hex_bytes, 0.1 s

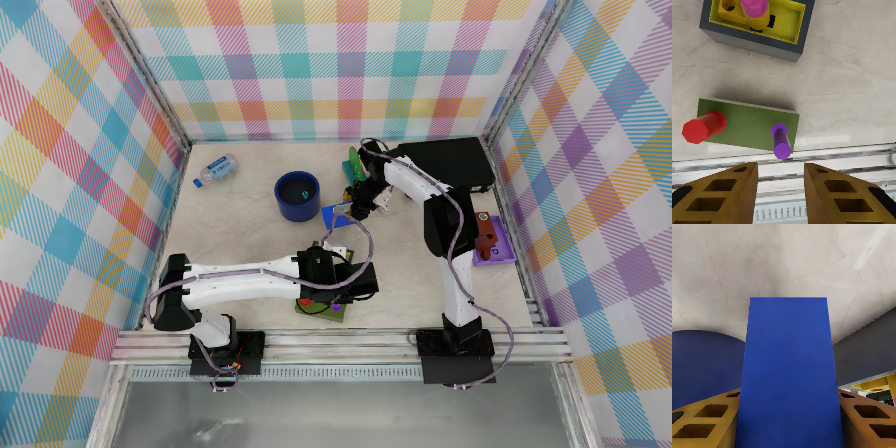R 25 868 549, -54 84 -10, 18 0 -98, 40. L -14 780 271, 8 94 32, 100 -6 -7, 25. Camera 967, -1 87 50, 100 1 0

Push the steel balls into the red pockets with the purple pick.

800800800800800800FFF77D7FF844810801872B76
